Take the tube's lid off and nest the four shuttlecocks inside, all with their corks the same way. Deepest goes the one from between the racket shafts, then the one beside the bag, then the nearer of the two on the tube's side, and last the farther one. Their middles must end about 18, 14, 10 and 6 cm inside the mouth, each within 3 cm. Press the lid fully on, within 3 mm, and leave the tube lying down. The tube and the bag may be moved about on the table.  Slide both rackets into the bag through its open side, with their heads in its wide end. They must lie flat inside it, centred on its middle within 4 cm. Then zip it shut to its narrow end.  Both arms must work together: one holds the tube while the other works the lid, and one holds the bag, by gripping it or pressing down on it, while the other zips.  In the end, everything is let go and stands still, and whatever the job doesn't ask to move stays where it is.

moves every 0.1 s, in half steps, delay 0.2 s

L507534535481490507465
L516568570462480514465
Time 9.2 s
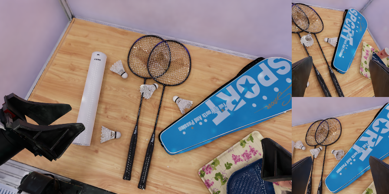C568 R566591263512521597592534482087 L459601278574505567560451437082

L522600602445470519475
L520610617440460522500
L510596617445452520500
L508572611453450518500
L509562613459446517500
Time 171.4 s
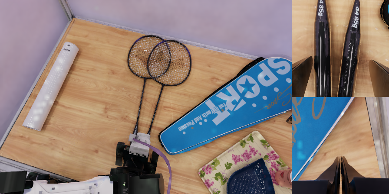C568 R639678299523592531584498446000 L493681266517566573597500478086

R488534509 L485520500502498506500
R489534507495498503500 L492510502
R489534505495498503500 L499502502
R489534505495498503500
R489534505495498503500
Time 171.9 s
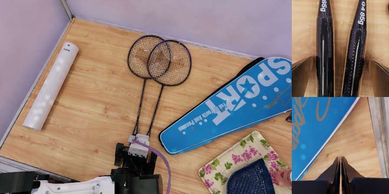C568 R638678301523592532584498446000 L491684265515566574598502478086

R490530503495498503500
R496518499
hold
R502494499
R504494499
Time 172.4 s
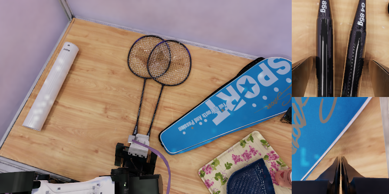C568 R636683301521593530585498448000 L491684266515566574598502479086

R502494499
R502494499
R502494499
R502494499
R502494499
R502494499
R502494499
R502494499 L500500500501500502494
R502494499 L500500500500500500494
R502494499 L500500500500500500487
R502494499 L500498500500500500487
R502494499 L500498500500500500487
R502496499 L500498500500500500487
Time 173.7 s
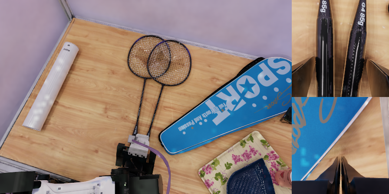C568 R636683301521593530585498448000 L491684266515566574598502479072

R500496500 L500498500500500500487
R501496502 L500498500500500500487
R501496502 L501500498500502500487
R502496499 L501500498500502500487
R502496499 L503500497499502498487
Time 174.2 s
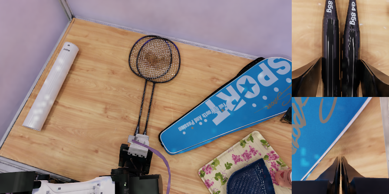C568 R636683301521593530585498448000 L490684266514566574598503479052

R501496502 L504500499500502500494
R501496502 L504500499500502500494
R501496502 L496494501498504499494
R502496499 L488488503496508499504
R500496500 L472484511496518499500
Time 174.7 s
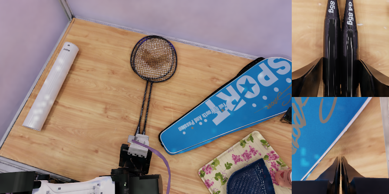C568 R636683301521593530585498448000 L490684266514565574598503479052

L461482516494526500500
R501496502 L453480527496536499500
L459478531495542497500
R500496500 L466480538497548495500
R501496502 L478478543498552494500
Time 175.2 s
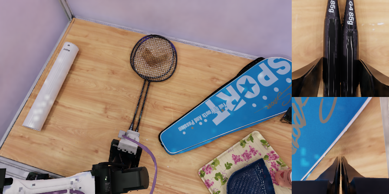C568 R636683301521593530585498448000 L477684271521568570594505467052

L486480549498558492500
L493480551500560492500
L498480556502564491500
L505478559504566491500
L513476565505568488500
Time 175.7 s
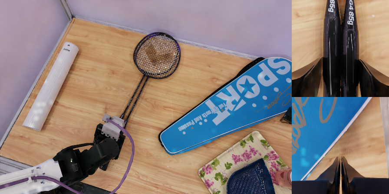C568 R636683301521593530585498448000 L466684281532571562587504451052

L518474568507568488500
L527472578509570485500
L526472584509566487500
L526472584509560487500
L527472580511556487500
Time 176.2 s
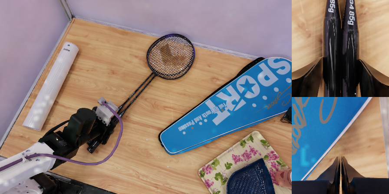C568 R637683301521593530585498447000 L461685295548573548571500430051

L530474577511552487500
L530474577511548487500
L530474552509538487500
L527476547507534488500
L500500500500500500500
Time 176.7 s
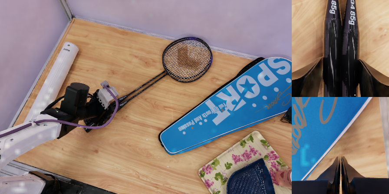C568 R637683301521593530585498447000 L461685309559572538555499416051

L500500500500500500504
L499500490
L498500492
L498500492
L498500492
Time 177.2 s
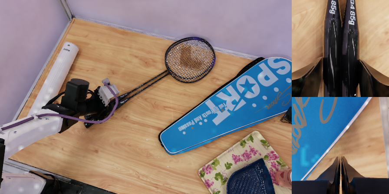C568 R636683301521593530585498447000 L461685310559571538553501415050

L500500492
L500500494
L501500496
hold
hold
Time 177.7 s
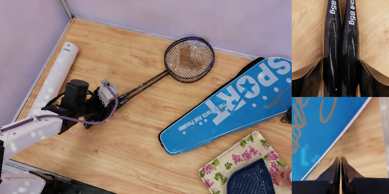C568 R636683301521593530585498447000 L461685310559572538554501416050

L501494496499504496500
L502486493500510492500
L502482493501514489500
L507478494503518487500
L512476507505522486500
L518476520507524488500
L523476533508526490500
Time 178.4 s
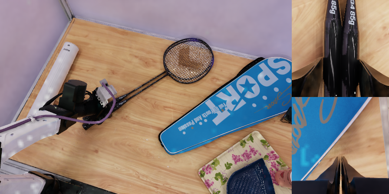C568 R636683301521593530585498447000 L460685308561571535553497415050

L527476547508528490500
L526476545510524491500
L526478543510524489500
L523478540512522491500
L525476541512522489500
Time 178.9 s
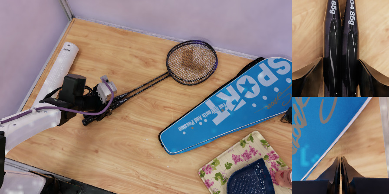C568 R636683301521593530585498447000 L460685312563572531548495412050

L524476535512520489500
L522476536512520489500
L522478538512520489500
L523478541512520489500
L523478541512520489500
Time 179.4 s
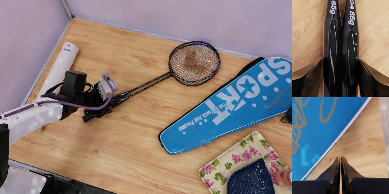C568 R636683301521593530585498447000 L461684315564571527544495410050

L524478535512518489500
L522478529512516489500
L521478524512514489500
L521478524510514489500
L521478524510514489500
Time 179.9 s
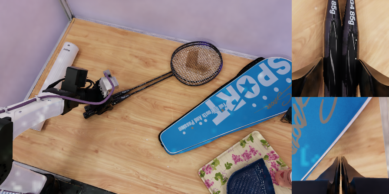C568 R636683301521593530585498447000 L461684317565571526542495409050

L519478524510514489500
L518478522510512489500
L516478514510510489500
L515478511508508492500
L513482509507506494500
L508486508505502495500
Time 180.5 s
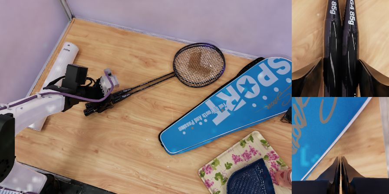C568 R636683301521593530585498447000 L463684319568569524537496407050

L504490507
L501496504
L499496504
L499498504
hold
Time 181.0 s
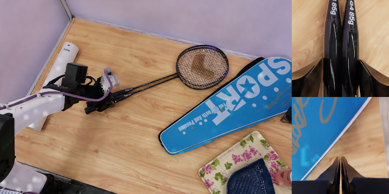C568 R636683301521593530585498447000 L464682320570567524535497406050

hold
hold
hold
hold
hold
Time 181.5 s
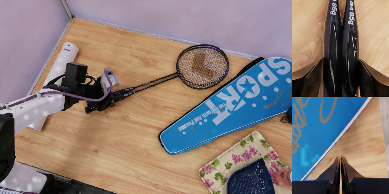C568 R636683301521593530585498447000 L464682320571566524535497406050

L513502503
L529502509496502501500
L543504514
L553504519494504502500
L555512513490504503500
L552516509490504503500
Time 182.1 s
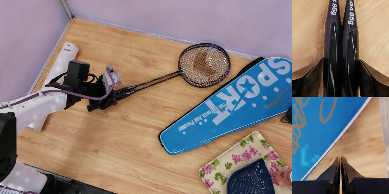C568 R636683301521593530585498447000 L470680323572565523534496406050

L550518503490504503500
L548520496491504504500
L551520489491504506500
L552520486494504508500
L553520482494504508500
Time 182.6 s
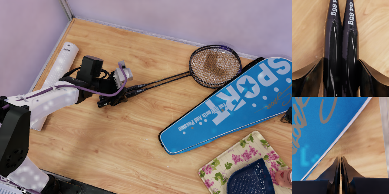C568 R636683301521593530585498447000 L479680324574565519531493405050

L552522478496504507500
L555522473496504507500
L556520469498506507500
L561520465497508505500
L560518470499508504500
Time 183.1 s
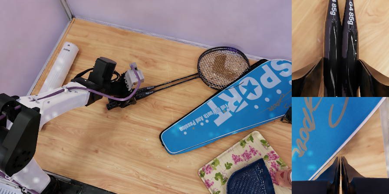C568 R637683301521593530585497447000 L489681321573566517529492405050

L556516485500504506500
L554514494502502506500
L558514499502500506500
L557516497502500506500
L560516501502502506500
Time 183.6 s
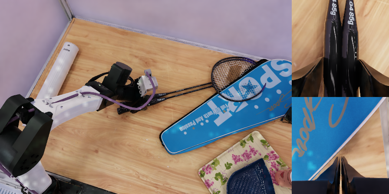C568 R637683301521593530585497447000 L500681316574566512523491403050

L560516501502502506500
L559516503502502506500
L558516499502500506500
L556516500500500508500
L554516500500502508500
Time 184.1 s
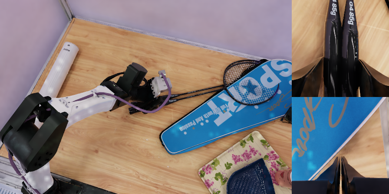C568 R637683301521593530585497447000 L514681316575565510520492402050

L554518500500502508500
L551520499498502509500
L551520499498502509500
L551520499498502509500
L548522500501502510500
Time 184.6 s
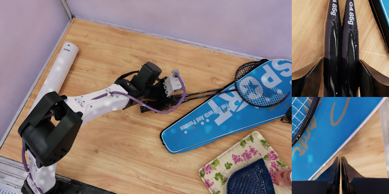C568 R637683301521593530585497447000 L524681317576565508518492402050

L544522501500502508500
L529520499500502508500
L525520500500500508500
L521520501500500508500
L523520502500500508500
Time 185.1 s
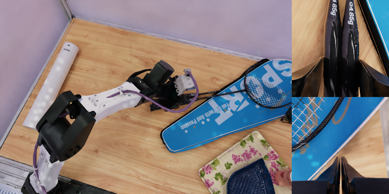C568 R637683301521593530585497447000 L532681318576565507516492402050

L516522500500500508500
L514520498500500508500
L514520498500500508500
L518520499500500508500
L519522501500500508500
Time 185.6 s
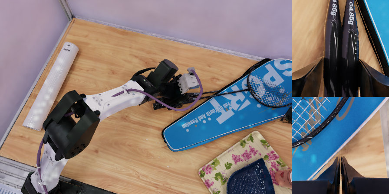C568 R637683301521593530585497447000 L535681319576565506515492401050

L516520498500500508500
L509520496500500508500
L504520493500500508500
L502520493500500508500
L502520493500498508500
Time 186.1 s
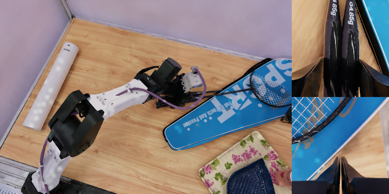C568 R637683301521593530585497447000 L537681320576565506515492401050

L502520493500498508500
L500520494500498508500
L497518495500500506500
L493516498
L492512500
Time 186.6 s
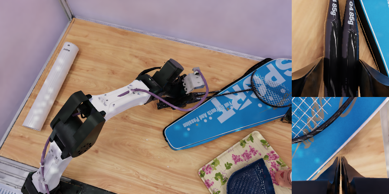C568 R637683301521593530585497447000 L539682319575566506515492401050

L492508500
L494506502
L494504502
L495504503
L497502503
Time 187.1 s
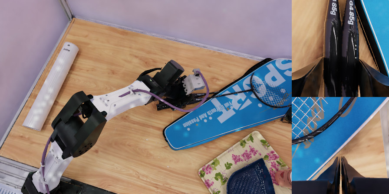C568 R637683301521593530585497447000 L538683319574567506515492402050

hold
L503502505
L510502506502502501500
L515500509502504501500
L517498510
L517498510502504499500
L519496508502506499500
